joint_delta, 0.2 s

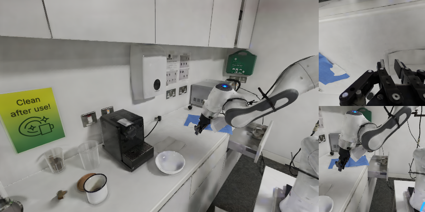R joints 18 -15 -8 -142 -24 145 37, 520 59 140, 36 -15 -92, 17 98 -9, 26. Camera 187 778 602, 63 -69 -36, -74 -68 0

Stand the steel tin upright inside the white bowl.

R493474461497547468432501
